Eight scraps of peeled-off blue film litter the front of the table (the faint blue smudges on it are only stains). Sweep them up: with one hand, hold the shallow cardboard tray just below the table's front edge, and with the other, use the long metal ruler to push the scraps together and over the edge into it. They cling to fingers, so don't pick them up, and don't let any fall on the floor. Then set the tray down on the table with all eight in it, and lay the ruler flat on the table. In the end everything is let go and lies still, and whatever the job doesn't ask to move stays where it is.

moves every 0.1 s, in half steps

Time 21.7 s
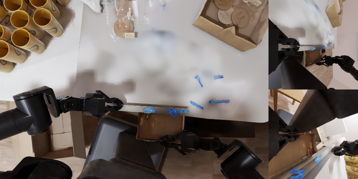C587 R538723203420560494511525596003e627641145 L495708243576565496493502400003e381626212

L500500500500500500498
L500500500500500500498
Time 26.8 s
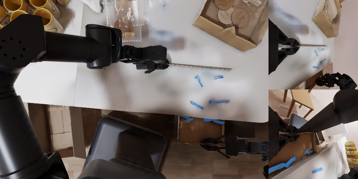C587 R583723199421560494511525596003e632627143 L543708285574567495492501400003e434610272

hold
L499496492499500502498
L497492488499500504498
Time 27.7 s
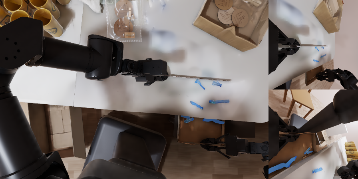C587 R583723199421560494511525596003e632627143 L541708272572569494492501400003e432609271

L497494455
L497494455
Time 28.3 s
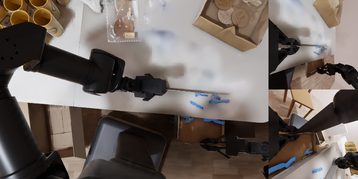C587 R583723199421560494511525596003e632627143 L540708257571570494491501400003e431609271

L499494456
L500496454500500500498
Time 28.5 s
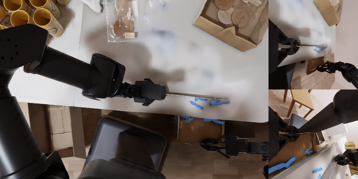C587 R583723199421560494511525596003e632627143 L539708253571570495492501400003e431609271

L500496454
L498494453
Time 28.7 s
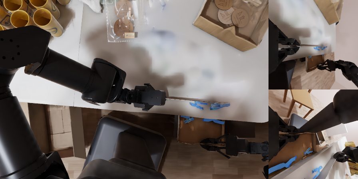C587 R583723199421560494511525596003e632627143 L539708248571570495492501400003e432610271

L498496453499500502498
L501496453
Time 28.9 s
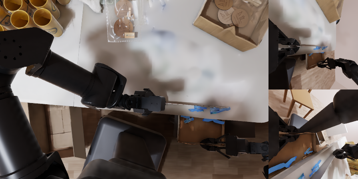C587 R583723199421560494511525596003e632627143 L538708244571571495492500400003e432611271

L499496452e504516501
L498496453e503518500
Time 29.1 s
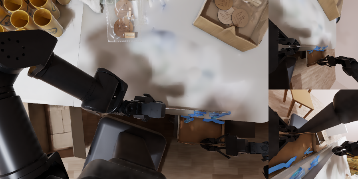C587 R583723199421560494511525596003e632627143 L538708239570571495492500400003e433612271

L498496453500500500498
L498496453
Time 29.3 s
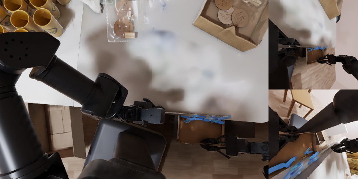C587 R583723199421560494511525596003e632627143 L538708234570571495492501400003e434614272

L500490464
L502484481
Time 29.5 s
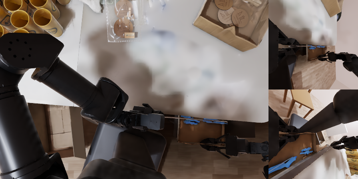C587 R583723199421560494511525596003e632627143 L537708230570572494492500400003e435614272

L506472502
L509462515502500494498
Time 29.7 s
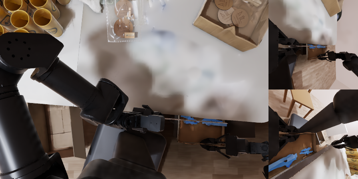C587 R583723199421560494511525596003e632627143 L536706229569572494491499400003e434613272

L511470519502500494498
L507484513
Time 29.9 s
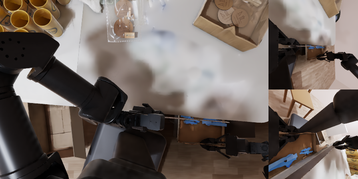C587 R583723199421560494511525596003e632627143 L537704230570571494491500400003e433612271

L507490508
L508490506
L508490506
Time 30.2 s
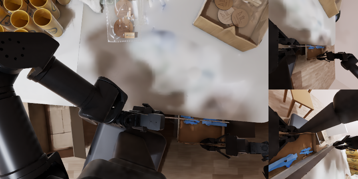C587 R583723199421560494511525596003e632627143 L537704231570571494491500400003e433612271

L508490506
L506494505
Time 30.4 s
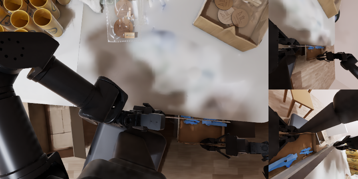C587 R583723199421560494511525596003e632627143 L537703231571571494491500400003e433612271

L505496504
L503498502
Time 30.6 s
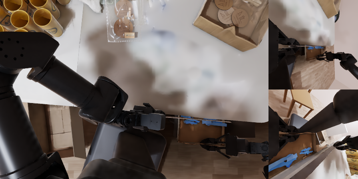C587 R583723199421560494511525596003e632627143 L538703231571570494491500400003e433612271

hold
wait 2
R507500478 L479498514510500500498
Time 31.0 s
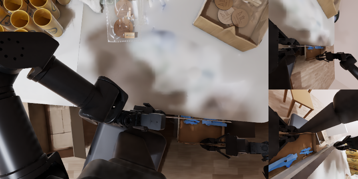C587 R583723199420560494511524596003e632627143 L537703232571570495491502400003e432611271

R511500456 L458498525518500499498
R519504429 L428502538527500501498
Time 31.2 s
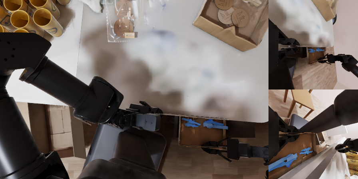C587 R585723194420560494511523597003e632624142 L532702235572570501491510401003e427610269

R520504415 L411502547534500498498
R523482427 L404502552537498498498
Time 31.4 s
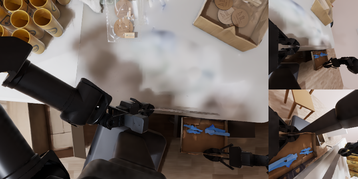C587 R587722186420560494511524596003e633620141 L524702241573568510491524403003e417608265

R521462446500500500498 L403504551536496500498
R518436476506500499498 L404502550536498500498
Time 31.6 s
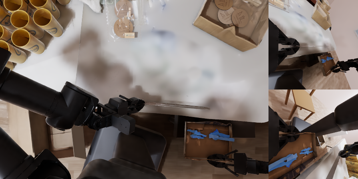C587 R589717182421561495511522597003e633613140 L514702247574565520492538408003e407607258

R515424484506500499498 L402504548536498500498e392498401
R515420497507500498498 L413506544530498500498e414496411
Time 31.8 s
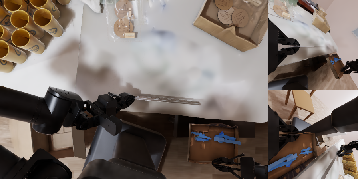C587 R591709182421561497511520597003e634604141 L505702252574561528492550414003e397606250

R517426498505500496498 L425508538523496500498
R518446526504498488498 L454514527516498499498
